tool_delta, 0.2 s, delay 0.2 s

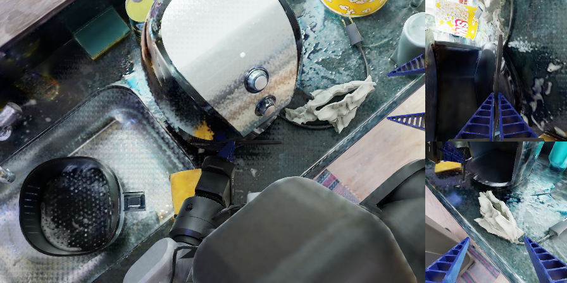R 345 906 296, -82 57 7, 9 0 100, 86. L 38 937 203, 36 45 82, 4 87 -49, 10. Camera 1013, 0 98 22, 100 0 0

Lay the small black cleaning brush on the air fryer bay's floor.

R500500500500500500501 L503484551513496505490
